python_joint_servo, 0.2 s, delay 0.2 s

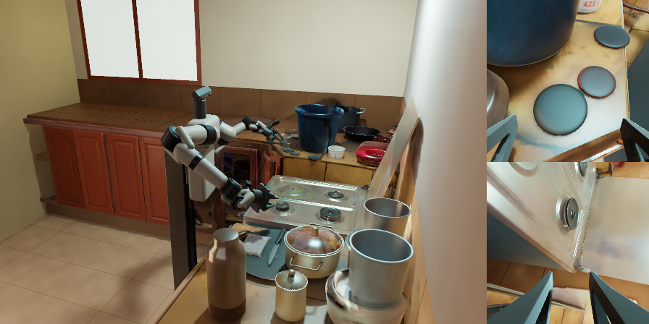R joints -12 105 -27 -111 -20 -44 16, 453 -313 151, 60 69 -42, 40 20 90, 32. L joints 39 46 79 -113 40 48 -51, 345 606 126, 86 4 -50, 6 -100 2, 89. Torso joints 710. Base. Camera 658 -1641 807, -23 91 -34, 97 24 0
right.servo_j([-0.211, 1.839, -0.477, -1.943, -0.344, -0.762, 0.273])
right.gripper.move(0.032)
left.servo_j([0.675, 0.795, 1.384, -1.978, 0.690, 0.831, -0.895])
left.gripper.move(0.089)
torso.move(0.710)
base.move(0.000, 0.000, 0.000)

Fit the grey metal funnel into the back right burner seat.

right.servo_j([-0.212, 1.838, -0.478, -1.942, -0.345, -0.762, 0.273])
left.servo_j([0.667, 0.794, 1.360, -1.945, 0.670, 0.803, -0.895])
left.gripper.move(0.090)
